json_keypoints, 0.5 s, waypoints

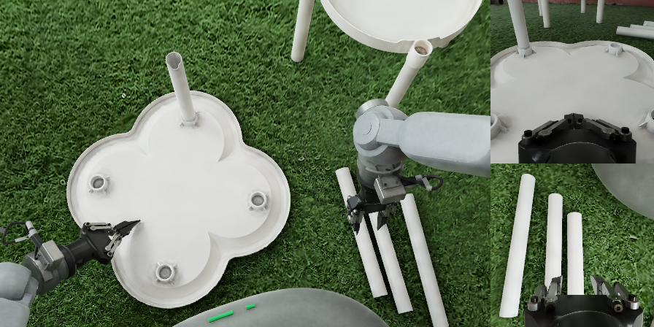R 291 -296 72, -34 1 -94, 3 100 0, 43. L 441 158 22, 34 -78 -53, -92 -40 -1, 0. Camera 119 8 1248, 30 -8 -95, -26 -96 0
{"right": {"points": [331.5, -297.4, 185.3, 289.8, -327.2, 72.3, 291.7, -264.1, 72.6]}, "left": {"points": [399.3, 250.9, 85.8, 431.4, 153.8, 22.2, 449.8, 161.8, 22.4]}}

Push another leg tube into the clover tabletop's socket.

{"right": {"points": [332.5, -298.3, 168.3, 291.2, -328.4, 55.2, 293.2, -265.2, 55.3]}, "left": {"points": [399.4, 250.6, 85.8, 431.5, 153.5, 22.2, 449.8, 161.6, 22.4]}}
